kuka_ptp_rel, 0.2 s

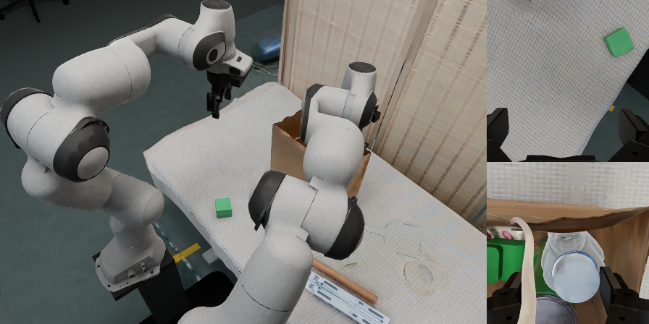R joints 13 36 17 -77 -14 110 -17, 658 45 240, 1 -6 -100, 6 -100 6, 52. L joints 30 -29 -14 -135 -7 106 32, 392 335 379, 0 0 -100, -85 -52 0, 85. Camera -82 -411 1170, 38 51 -77, 80 -60 0

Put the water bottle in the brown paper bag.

R: PTP_REL {A1 0.29, A2 -0.70, A3 0.24, A4 3.02, A5 0.27, A6 -3.65, A7 -0.28}
R: GRIP(51.6)
L: PTP_REL {A1 -0.11, A2 0.14, A3 -0.02, A4 0.06, A5 -0.12, A6 0.30, A7 0.13}
L: GRIP(85.0)
